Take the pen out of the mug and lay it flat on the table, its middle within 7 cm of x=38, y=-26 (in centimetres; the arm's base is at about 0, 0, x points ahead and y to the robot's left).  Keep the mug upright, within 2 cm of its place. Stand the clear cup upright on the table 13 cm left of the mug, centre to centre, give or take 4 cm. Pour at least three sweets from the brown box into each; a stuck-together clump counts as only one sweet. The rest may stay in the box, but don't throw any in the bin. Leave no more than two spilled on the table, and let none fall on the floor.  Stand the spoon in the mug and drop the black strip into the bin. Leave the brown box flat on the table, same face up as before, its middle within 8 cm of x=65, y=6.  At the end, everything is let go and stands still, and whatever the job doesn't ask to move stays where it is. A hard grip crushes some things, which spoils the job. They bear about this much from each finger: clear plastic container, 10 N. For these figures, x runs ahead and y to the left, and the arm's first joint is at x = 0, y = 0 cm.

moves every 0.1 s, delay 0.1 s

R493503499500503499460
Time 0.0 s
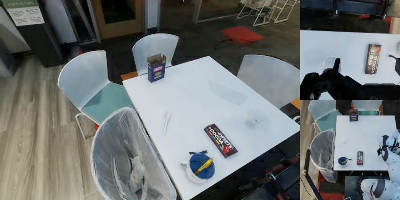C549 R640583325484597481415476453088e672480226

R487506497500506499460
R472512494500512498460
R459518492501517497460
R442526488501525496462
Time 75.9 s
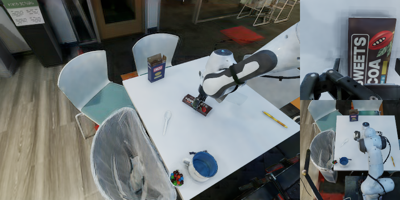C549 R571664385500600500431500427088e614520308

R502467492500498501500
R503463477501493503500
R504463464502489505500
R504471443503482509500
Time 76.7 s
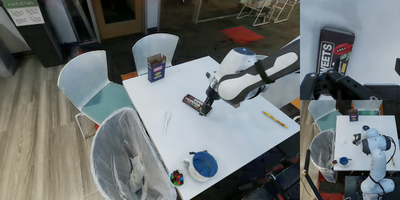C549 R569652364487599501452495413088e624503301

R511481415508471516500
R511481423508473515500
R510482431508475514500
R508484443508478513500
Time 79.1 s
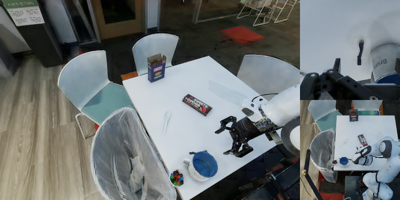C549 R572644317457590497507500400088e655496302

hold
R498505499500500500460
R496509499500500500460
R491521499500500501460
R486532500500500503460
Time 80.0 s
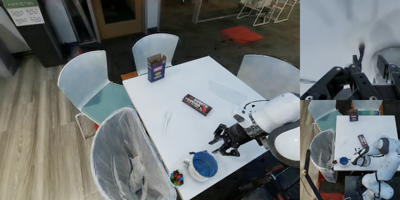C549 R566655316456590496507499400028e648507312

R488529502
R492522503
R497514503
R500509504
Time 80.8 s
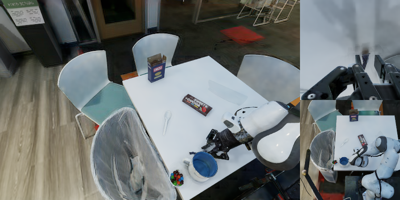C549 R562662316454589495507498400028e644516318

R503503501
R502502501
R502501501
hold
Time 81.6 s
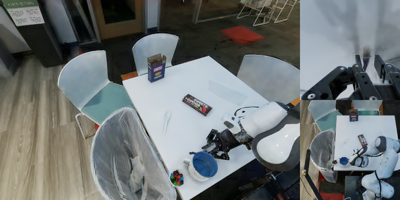C549 R563663316455589496508500400025e643516318

R500500500500500500475
R500500500500500500485
R500500500500500500491
R500500500500500500491
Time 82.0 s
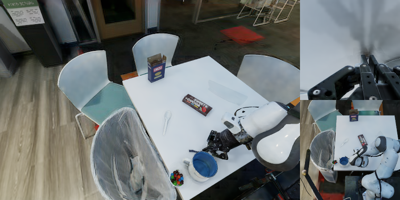C549 R563663316455589496508500400009e643516317

R500500500500500500491
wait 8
R501494501
R502489501
R504473504
R508457506
R505439504500499498491
R504428499500497495491
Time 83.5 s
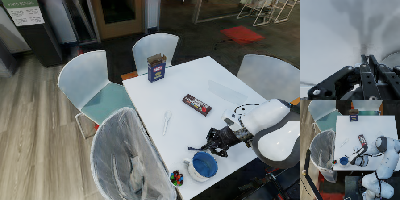C549 R561658318453588497508501400009e645512315

R490428489500495491491
R478433482502493487491
R461449475503491484491
R447461474504490482491
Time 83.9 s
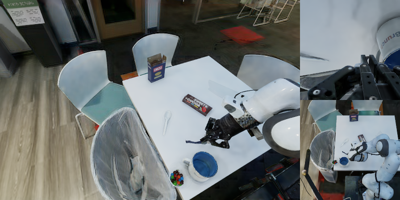C549 R553639317455589494515501401009e645498302

R433473475505490483491
R425480478505491484491
R423489481505491485491
R424499484505491485491
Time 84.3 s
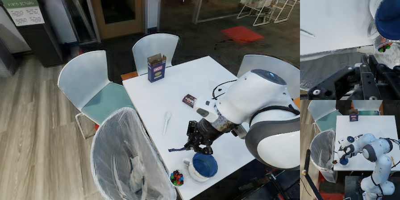C549 R529631305470595493529502404009e625491285

R430511489504492486491
R433523492503492486491
R442533496502494487491
R449538500502495488491
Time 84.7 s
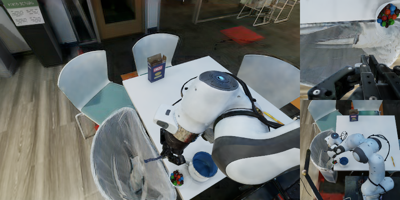C549 R508631298482598494540502408009e610497281

R460537504503496490491
R468534506503497491491
R479526508503499493491
R486519509502500494491
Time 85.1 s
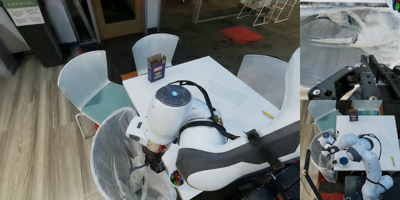C549 R497639295488599494545500411009e600507282

R494512511502501495491
R500507512502502495491
R504505512503502496491
R506504511503502496491
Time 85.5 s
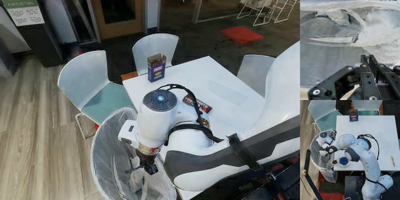C549 R493642295489599494546499411009e596511282

R506504510503502496491
R506503509502502496491
R505503508502502497491
R503502505
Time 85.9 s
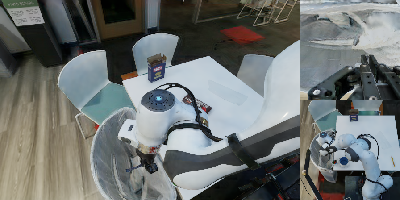C549 R494643297492600496545500411009e596512282

R502502503
hold
hold
hold
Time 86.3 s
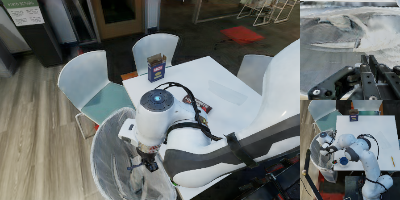C549 R495644298492600496544500410009e596512282

hold
R500499499500499500540
R500499499500500500540
R500499499500500500540
R501499499500500500540
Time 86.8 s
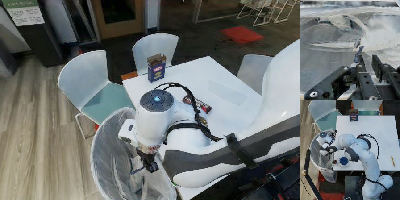C549 R494643298492600496544500410029e596512282

R501499499500500500540
R501499499500500500540
R502497497501498499536
R502496495503497497527
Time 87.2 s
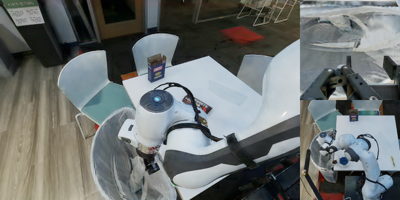C549 R494644297493600496544500410065e595512282

R504491488508493494518
R505486483513489491509
R510483476520485486500
R514480471524481483500
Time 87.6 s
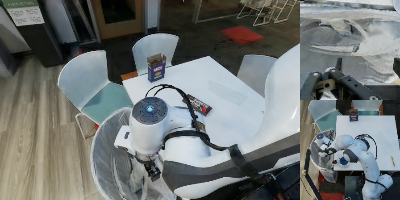C549 R495643294499600504551504414083e594512278

R522485470528479481500
R528491472529477480500
R534499476530477480500
R538504478529476480500
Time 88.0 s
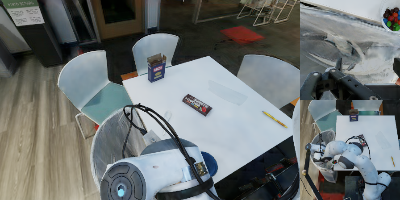C549 R501640285515593533571513431083e590510263

R540509479529476479500
R542513478528476479500
R540515479526478480500
R537515479525479481500
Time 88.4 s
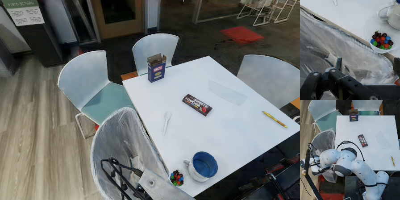C549 R513641276521571567590514458083e586513247

R533514483522481483500
R529512485519483484500
R524511489515487487500
R521509492512490489500
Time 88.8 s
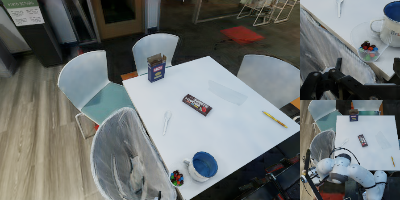C549 R520643271517552583597507476083e584517237

R516508496508493491500
R514507498505494493500
R511506500502496495500
R509505501500498496500
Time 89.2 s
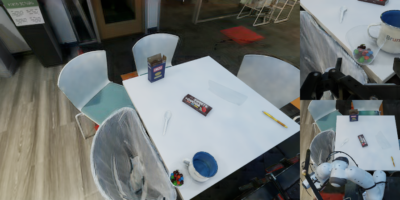C549 R523644269513542590599503484083e583520232

R509505501499499497500
R508505501499499497500
R508505500499499497500
R508505500499499497500
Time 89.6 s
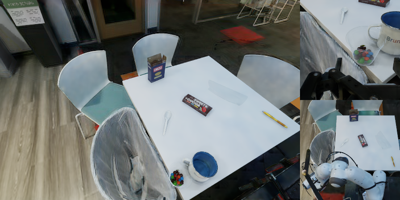C549 R523644269513541590599503484083e583521232

R508505500499499497500
R505504499
R502503498
R500501498
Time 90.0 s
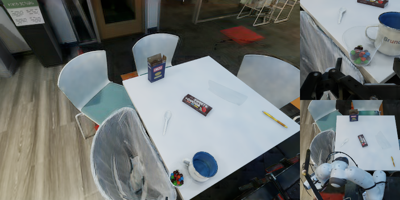C549 R525645270514541590599500485083e583521232

R499501498
R499501499
hold
hold
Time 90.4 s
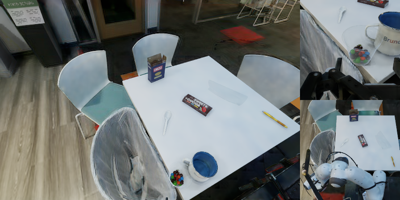C549 R525645269513541590599500485083e583521232

hold
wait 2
R501503503
R501507506
R503518514502501500500
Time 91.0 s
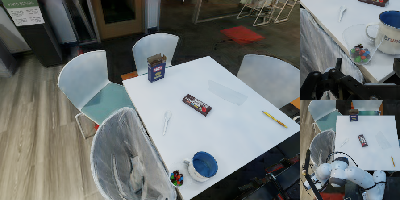C549 R525646269513542590599500486083e583521232

R504528521504501499500
R505532528505501500500
R504534531505501501500
R501527531504501502500
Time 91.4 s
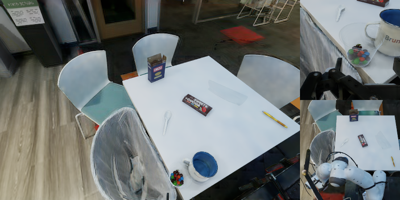C549 R528652276514539591599498485083e581524233

R498519529503501502500
R497512527502501502500
R497509525501501503500
R498507524501500503500
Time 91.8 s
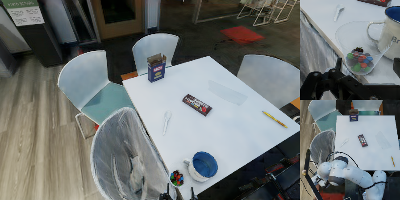C549 R529656283515538591599497485083e580527235

R500507524
R501507521
R502507517
R502506510
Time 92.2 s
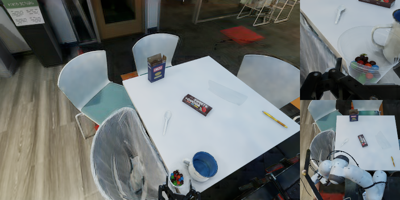C549 R528657290514538591599498486083e579528238

R501505506
R501504503
R500503502502501502500
R500503502502501502500
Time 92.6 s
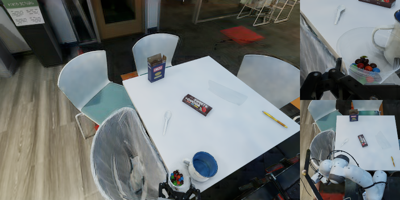C549 R529657291514538591599498485083e579528238

R500503502
R499502502
R498501501
R497500500
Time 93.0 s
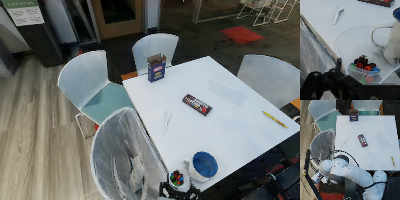C549 R529658291514538591599499485083e579528238

R497499499
R497499499
R498499499
hold
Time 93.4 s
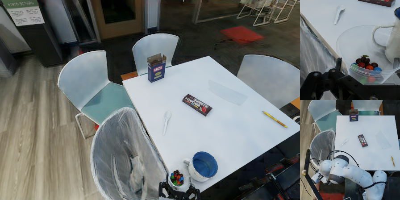C549 R529658291514538592599500485083e579529238

hold
R501498501
R502498501
R501498500
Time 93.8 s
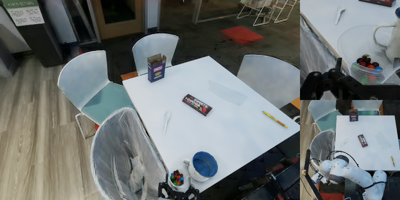C549 R528658291514537592599500485083e579529238

R501499500
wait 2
R501496499
R501493499
R501488499
R501483499
R501478499
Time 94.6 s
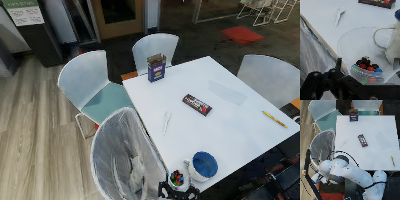C549 R528657292514536592599500485083e579529238

R501474498
R502465497
R503458497
R505447496
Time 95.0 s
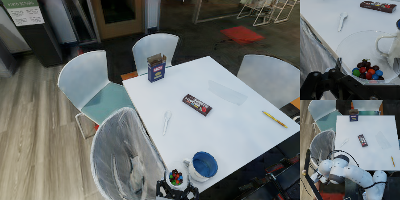C549 R526651292514535593599501485083e581525238

R506439497
R508434498497501499500
R509432499497501499500
R515441508497505499500
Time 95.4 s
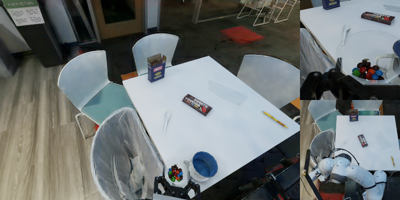C549 R523634292514535593599501484083e585515239

R521451516497509499500
R530470531497516499500
R535486544497521499500
R538498553497525499500
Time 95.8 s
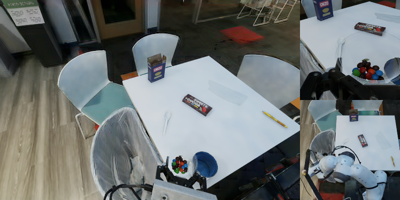C549 R527623296523535591597501475083e589509241

R536505556497528499500
R533508555497529500500
R529511554498529500500
R527513553498529500500
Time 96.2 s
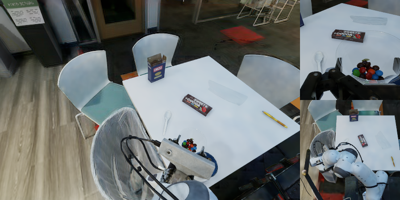C549 R540623315550536579584501446083e588511250

R526513552498529500500
R525517551498528500500
R523519550498527500500
R518529541498523500500
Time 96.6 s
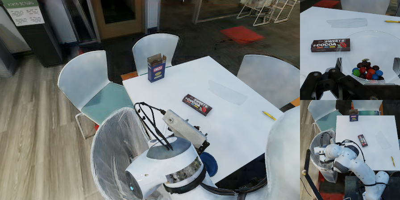C549 R548626329568537564568501427083e584517259

R513537533499519500500
R506545520499513499500
R501548510499508499500
R497549503499504499500
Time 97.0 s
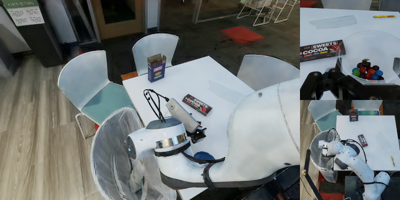C549 R554635339578537550554500416083e581528267

R496547501
R496540501
R496535502
R495527502501502502500
